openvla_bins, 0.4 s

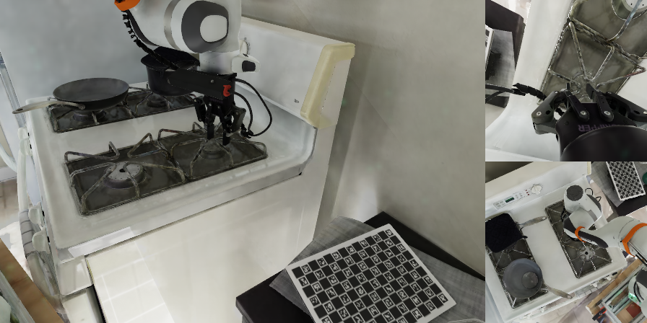R -61 -60 790, -6 86 51, -84 -32 44, 46. Camera 410, 4 -85 -53

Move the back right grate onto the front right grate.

128 129 128 128 128 127 133
